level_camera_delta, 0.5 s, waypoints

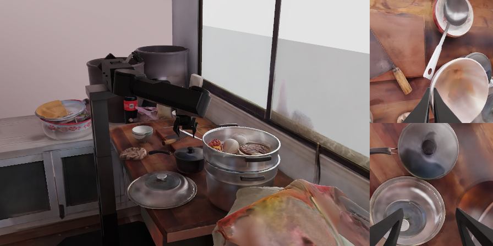R 8 671 1655, 8 96 27, 98 -3 -18, 72. L -44 654 2022, 44 89 -10, 34 -28 -90, 5. Camera 923, 0 34 94, 100 0 0

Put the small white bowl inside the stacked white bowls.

R381612372499466503501 L342549619499483500495
